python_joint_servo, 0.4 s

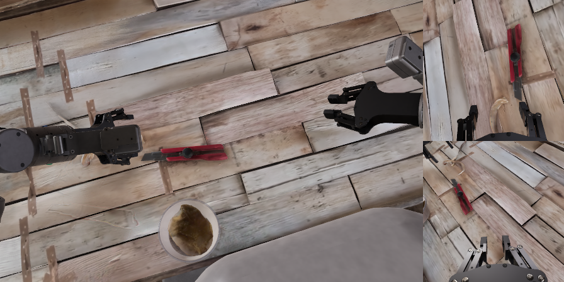R joints -32 45 31 -130 27 42 58, 325 -210 190, 46 69 -56, 80 -59 -7, 23. L joints -24 56 28 -112 0 16 -70, 393 153 119, 19 -58 -79, -93 15 -34, 64. Camera 130 64 814, 29 -8 -95, -27 -96 0
right.servo_j([-0.556, 0.783, 0.536, -2.264, 0.467, 0.726, 1.007])
right.gripper.move(0.023)
left.servo_j([-0.412, 0.979, 0.493, -1.951, -0.004, 0.281, -1.227])
left.gripper.move(0.064)

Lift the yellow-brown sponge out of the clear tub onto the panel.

right.servo_j([-0.262, 0.823, 0.012, -2.222, 0.427, 0.669, 0.930])
right.gripper.move(0.022)
left.servo_j([-0.760, 0.917, 0.924, -2.016, 0.133, -0.002, -1.394])
left.gripper.move(0.063)
